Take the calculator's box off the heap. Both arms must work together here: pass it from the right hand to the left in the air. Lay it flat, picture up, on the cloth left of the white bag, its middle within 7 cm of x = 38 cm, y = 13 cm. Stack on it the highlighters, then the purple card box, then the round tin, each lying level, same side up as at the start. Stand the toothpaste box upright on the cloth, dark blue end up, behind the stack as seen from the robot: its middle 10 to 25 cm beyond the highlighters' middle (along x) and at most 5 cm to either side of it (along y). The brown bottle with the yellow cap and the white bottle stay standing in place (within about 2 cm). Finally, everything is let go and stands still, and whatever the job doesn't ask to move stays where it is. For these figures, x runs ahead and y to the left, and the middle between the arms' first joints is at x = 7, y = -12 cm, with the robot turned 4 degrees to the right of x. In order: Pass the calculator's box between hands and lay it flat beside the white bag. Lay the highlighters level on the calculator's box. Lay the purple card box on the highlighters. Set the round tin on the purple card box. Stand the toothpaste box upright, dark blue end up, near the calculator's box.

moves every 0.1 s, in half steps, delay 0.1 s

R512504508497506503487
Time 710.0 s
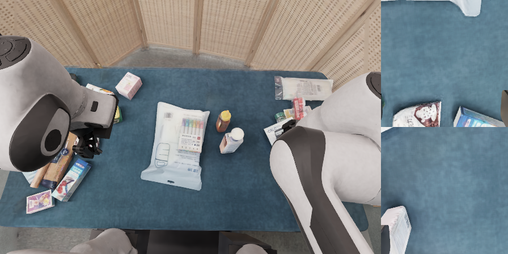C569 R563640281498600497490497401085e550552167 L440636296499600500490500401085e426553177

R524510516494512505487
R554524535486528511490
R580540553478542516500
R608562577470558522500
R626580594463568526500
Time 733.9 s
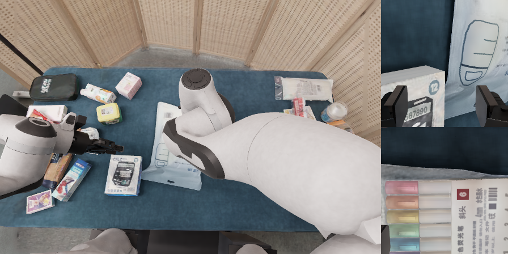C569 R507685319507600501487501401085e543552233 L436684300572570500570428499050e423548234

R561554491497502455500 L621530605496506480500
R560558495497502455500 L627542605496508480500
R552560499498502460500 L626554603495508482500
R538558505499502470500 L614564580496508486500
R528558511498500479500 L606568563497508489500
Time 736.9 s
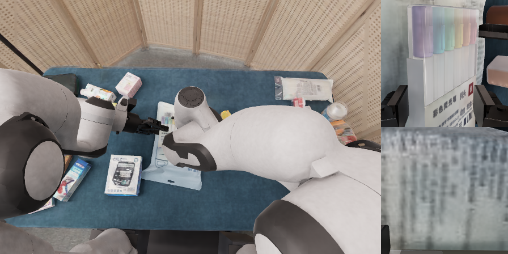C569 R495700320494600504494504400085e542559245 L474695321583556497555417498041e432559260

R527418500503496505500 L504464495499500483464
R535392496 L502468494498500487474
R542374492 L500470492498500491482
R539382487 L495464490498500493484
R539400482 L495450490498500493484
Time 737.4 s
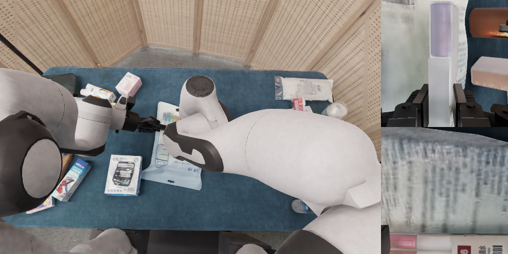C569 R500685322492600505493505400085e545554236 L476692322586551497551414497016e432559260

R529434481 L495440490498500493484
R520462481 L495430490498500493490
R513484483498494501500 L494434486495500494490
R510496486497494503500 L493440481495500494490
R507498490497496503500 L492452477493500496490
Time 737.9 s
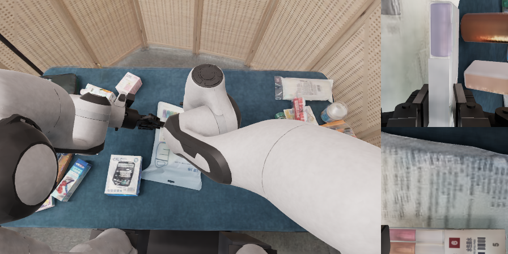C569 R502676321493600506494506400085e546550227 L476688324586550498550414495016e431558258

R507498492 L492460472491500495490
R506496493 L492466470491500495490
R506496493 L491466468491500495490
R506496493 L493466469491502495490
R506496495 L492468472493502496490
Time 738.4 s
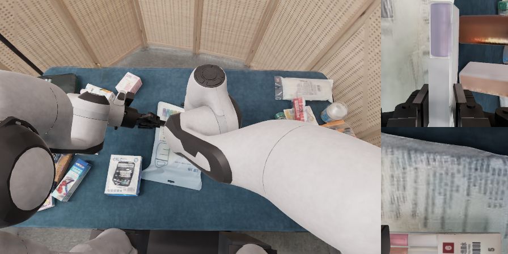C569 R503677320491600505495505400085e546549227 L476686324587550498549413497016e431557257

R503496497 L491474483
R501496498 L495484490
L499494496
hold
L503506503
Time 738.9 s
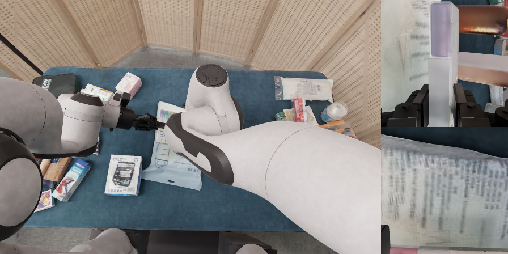C569 R503676320491599505496505400085e546549226 L475681321588548497548412499016e430554253

L503508503
L503508505
L503508505
L503508505
L503508505
L503506505
L503506505
L502504507
L500502506
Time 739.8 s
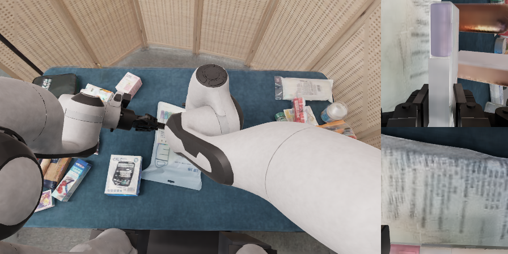C569 R503676320491599505496505400085e546549226 L475682320588548496548412499016e430555253

L500502506
hold
hold
hold
hold
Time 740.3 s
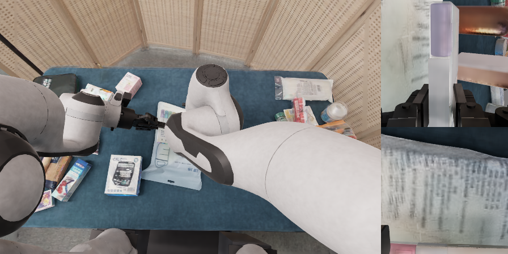C569 R503676320491599505496505400085e546549226 L475682321588548496548412499016e430555254

hold
L491500489
L482500482
L458502460
L437504439
L411502415
L395496397
L387488389
L387484384
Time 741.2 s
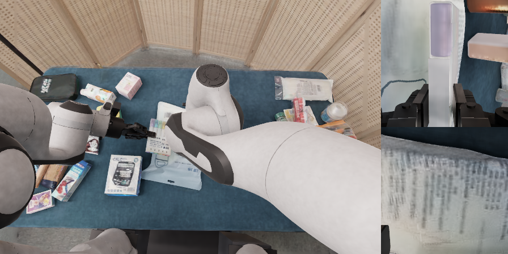C569 R504676320491599505496505400085e546549226 L462687311587550494550413499016e427554253

L391482384505498497490
L397482383505498497490
L403484387506498495490
L408486391506498495490
L422494405506498495490
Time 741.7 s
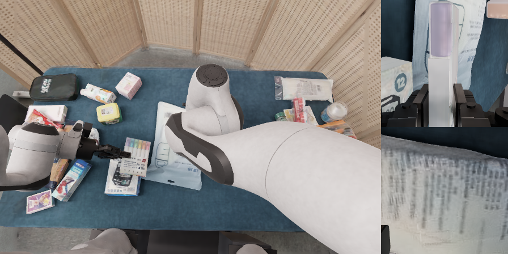C569 R504676320491599505496504400085e546549226 L440687292586550494550413499016e419552246

L437500418506498495490
L463510443506500495490
L483518459504500495490
L497520474
L504522480
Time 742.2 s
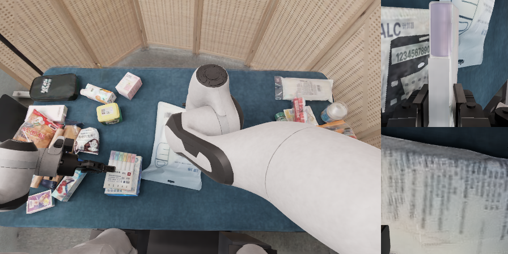C569 R504676320491599505496504400085e546549226 L429689281587550496550413499016e415552244

L504516487
L502510492
L501506498503498497529
L500502500504498499529
L499500502504498499529
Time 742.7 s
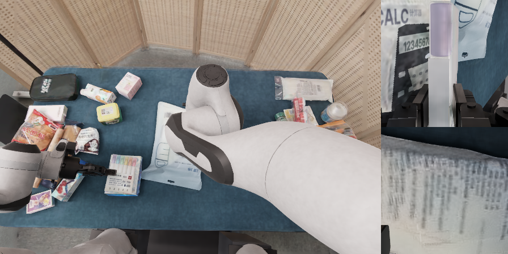C569 R504676320491599505496504400085e546549226 L429692279587549494549413498026e414553247

L499500502502498499520
L499502502502498501510
L499504504501498504500
L497506503500498506500
L493508502501498511500
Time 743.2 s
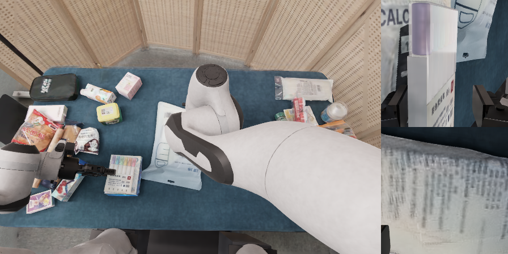C569 R503676320491599505496504400085e546549226 L429692279587549495549413497045e414553247

L486510504500498515500
L482510503502498515500
L476506503500498515500
L470502501500500515500
L462486501500500513500
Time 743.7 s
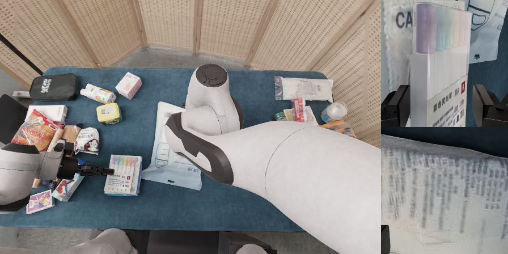C569 R503676320491599505495504400085e546549226 L426694280585553496553415497045e414553246

L454472501498500512500
L444446498497498511534
L440422497493494508534
L431408492484482510530
L424402490478470510521
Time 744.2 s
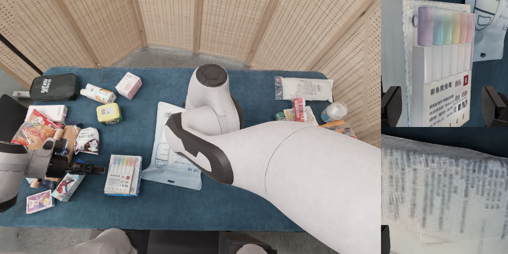C569 R503676320491599505495504400085e546549226 L418689281582557497557418498063e413551241

L412416482468452515512
L403432477459440517500
L400454466452430519500
L400470459448424520500
L400488451447422524500
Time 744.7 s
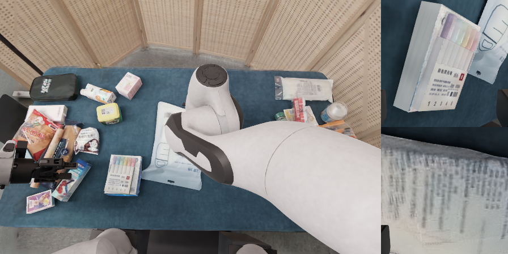C569 R503676320491599505495504400085e546549226 L399678278576564510558425532079e414547225

L406498444444422525500
L410504437446420526500
L413506436447420524500
L413508436449418524500
L412510438449418524500
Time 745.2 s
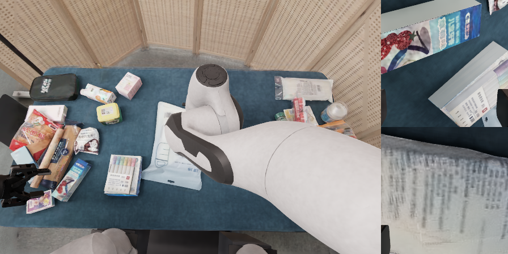C569 R503676320491599505495504400085e546549226 L379678268559578519539451578079e416546214

L411516442447418524500
L410522446447418524500
L412532453449422524500
L413544457449424524500
L427560463456436520500
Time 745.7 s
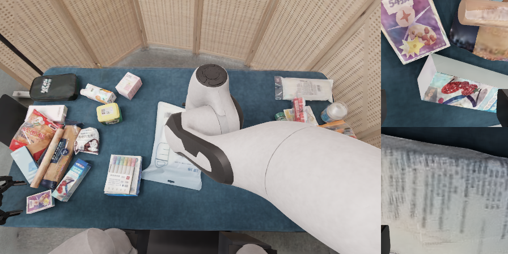C569 R503676320491599505495504400085e546549226 L360682258539590518498481598079e418546212

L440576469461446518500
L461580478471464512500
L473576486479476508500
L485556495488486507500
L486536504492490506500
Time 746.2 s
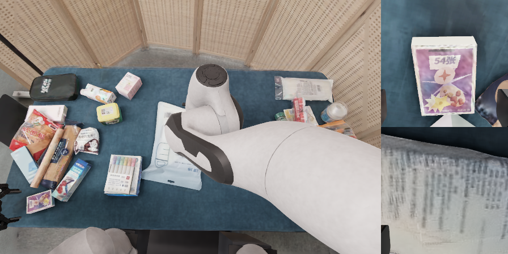C569 R503676320491599505495504400085e546549226 L352693252529595510474498597079e412547220

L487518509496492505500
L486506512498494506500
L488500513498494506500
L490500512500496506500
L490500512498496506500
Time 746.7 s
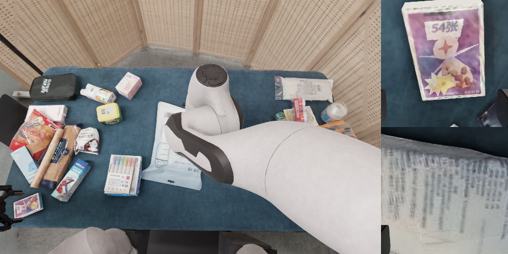C569 R503676320491599505495504400085e546549226 L352696252529596508473500596079e409548224

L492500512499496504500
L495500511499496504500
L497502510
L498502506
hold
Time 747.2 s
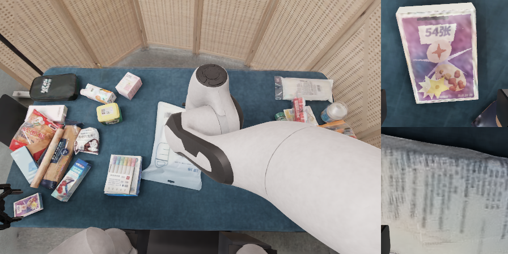C569 R503676320491599505495504400085e546549226 L350696253526596508471500596079e409548224

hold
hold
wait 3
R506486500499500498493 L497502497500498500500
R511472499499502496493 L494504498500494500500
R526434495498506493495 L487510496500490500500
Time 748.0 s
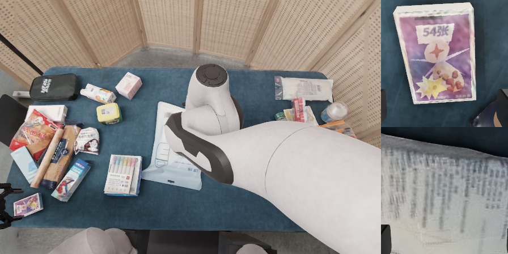C569 R503676320491599505495505400081e546549226 L350697253526596508470500595079e408548225

R541400489495508488500 L481516494500488500500
R568374483494512484500 L479526494500488500500
R590362477495514482500 L478536491500488500500
R624386471495516482500 L483544493500494500500
R648414465493518481500 L487550494
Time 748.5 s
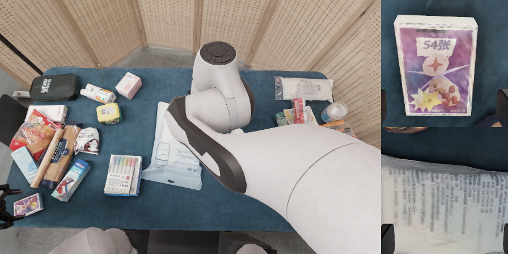C569 R512660320498600503490502401078e547547217 L348700253525596511461500592079e406550228

R672454462493518481500 L491548495
R686482458491516481500 L492542498
R690500451491514481500 L492530498501506498500
R691506449491512481500 L492518498502506499500
R685512447491512483500 L490508499502506499460
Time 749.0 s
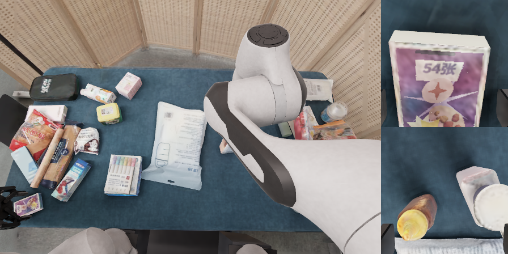C569 R543651317510600499476501403078e550545207 L348707252525596510459501591079e401553235

R681516448491512483500 L490502499504506501460
R674532448491510483500 L492500500504506501460
R670546449491510483500 L494500500504506499460
R664564455492510485500 L496498499504504499460
R662580463492510485500 L496498499502504499460
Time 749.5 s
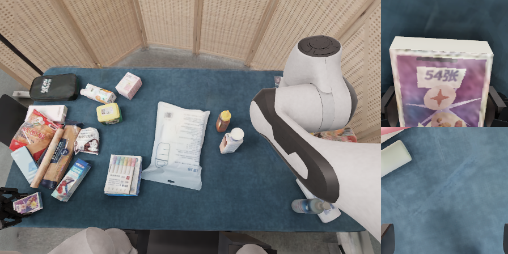C569 R578655310521597492465500406078e553545207 L348708252525596510460501592058e400554236

R660590469494510486500 L491486502502504501460
R661594473494512486500 L489472503
R645600477493512488500 L481444507
R631602481495512488500 L477416508
R597602492497510491500 L478398510
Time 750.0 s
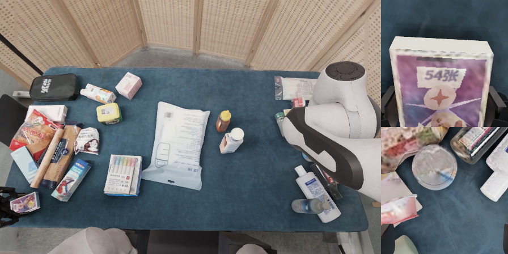C569 R609670304531594486458500409078e560547217 L345706253524597510462500592058e401553235

R571600501498508493500 L483388514
R539586508 L495406511
R518570510 L504426507
R507544511 L514454502500498494490
R503524509 L517472499497498495490
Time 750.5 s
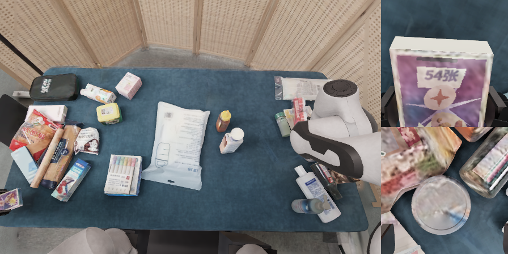C569 R620687302533593482454499411078e567551229 L339691255523597512462497593058e406549226

R504510507 L518482495495498494490
R504502507 L516486494495500494490
R503502505 L516486494495500494490
R503502505 L516486494495500494490
R501504502 L512486495
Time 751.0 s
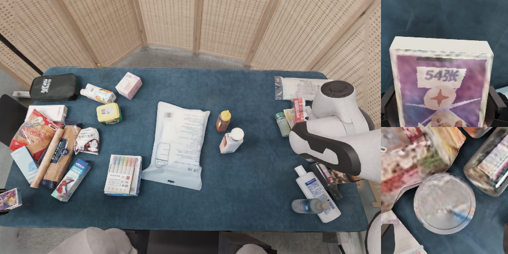C569 R620687303534593483454500411078e568552231 L340691255525596511462499593058e407548225

R502504501 L509488498
R500504500 L504492499
L502496501
hold
L502504499
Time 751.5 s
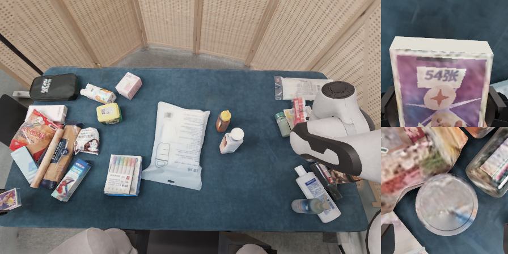C569 R620688303534593483454500411078e569552231 L341689255526596511462500592058e409548223

L502504499
L502504499
L502504499
L502504499
hold
hold
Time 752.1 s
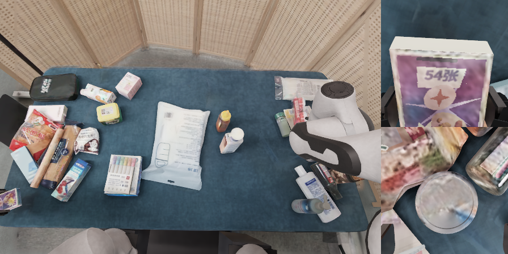C569 R620688303533593483454500411078e569552231 L342689255526596511462500592058e409548223

hold
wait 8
R502506499499500502500 L510498503499508502490
R505512497501500502500 L521494506499516502490
R511528497502500507500 L551488518499534502490
R516542496505498510500 L579480528502550501490
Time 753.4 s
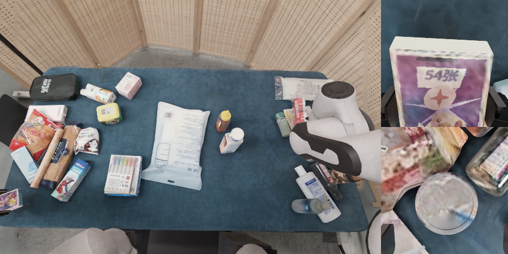C569 R621688303533593483454501411078e570553232 L344689255526596507468502595058e410547222

R519556493505498512500 L615476541504570499490
R519564491504498514500 L639474546507582498490
R518562489502498513500 L655476549507590498490
R515558492503496511500 L661480547507594496490
R514552494502496509500 L662482545506596495490
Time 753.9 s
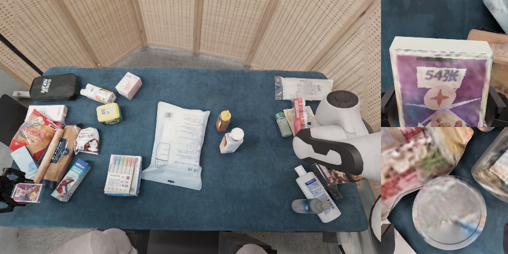C569 R624697302529595486453501412078e573555235 L363688263526596495510503599058e417546217

R513548498500496506500 L659484540506598495490
R513542498 L657486535504598495490
R515538500 L656488530503598497490
R514530502 L655492526501598496490
R514524502 L654494522501598496490
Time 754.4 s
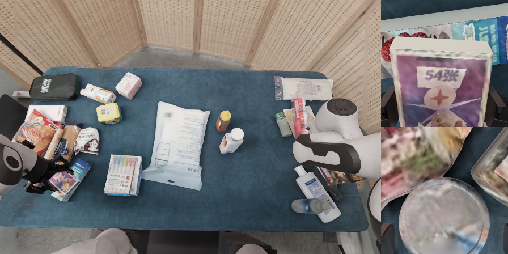C569 R625704300526596486453500412078e577558239 L392687273519596482565501576058e424545211

R513514504 L652498517499598496490
R511508505 L650498516499598496490
R511504505500496500460 L642502516499592498490
R509504505500496500460 L633506515499586496490
R510504503500496500460 L609516514499570496490
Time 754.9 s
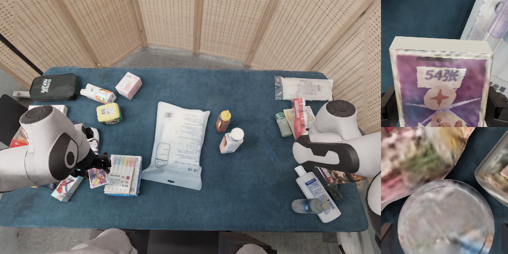C569 R625706301526596486453500412067e578559241 L423688278503596473598503520058e428545211

R508506502500496500460 L586526513500556494490
R504502501500496500460 L551538511498534493490
R500498500500498500460 L527546508498518493490
R498484499500498500460 L512542508496508493490
R494468498 L506536508496504493490
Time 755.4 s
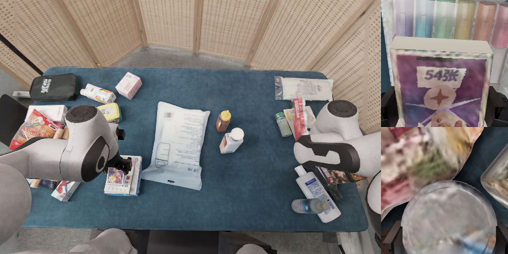C569 R626706301526596487454500411060e577559240 L433692279496596474600503496058e430545215

R492438498 L506524508495502494490
R489408497 L505516510497502495490
R486384492 L505508512497500495524
R479370485 L505504512500500494524
R475382480 L505502512500500494524
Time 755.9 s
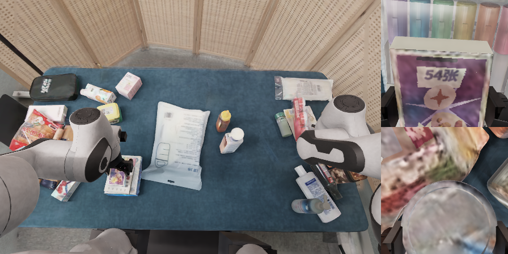C569 R628698303527596488456502410060e575556237 L433695279496596473600503495061e430545220

R472400475 L505502510500500494517
R471434472 L503488505499500496508
R471460472496504505490 L502476501
R473478473494504505490 L490454497496502499490
R474486475494504505490 L480430492494506500490
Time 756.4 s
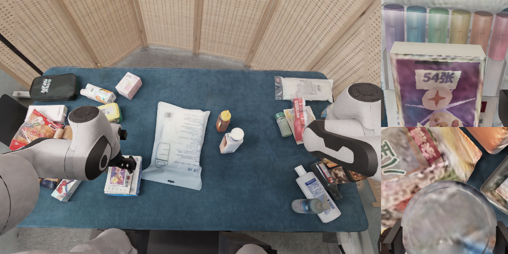C569 R628685303528595489456503410060e570551228 L434694281498596473600501495080e430545219

R475486478496502505490 L445418496489514501493
R476486482 L412416501484522504500
R480484483 L363432503479534508500
R487484488 L329452505472542510500
R492488491 L317476503467546511500
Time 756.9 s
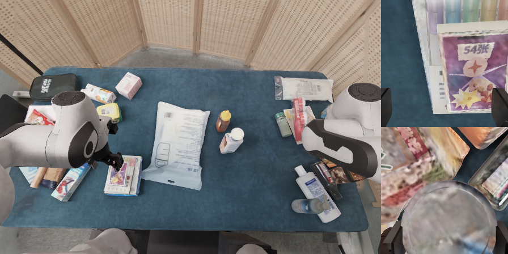C569 R625684301526596487455500411060e569550227 L423683282493594467598501482072e429545214

R497494495 L317494503465546510500
R501502498 L349520502467540511500
R504506501 L376538502470534510500
R503506503 L418546500477522508500
R505506504 L448550501483514507500
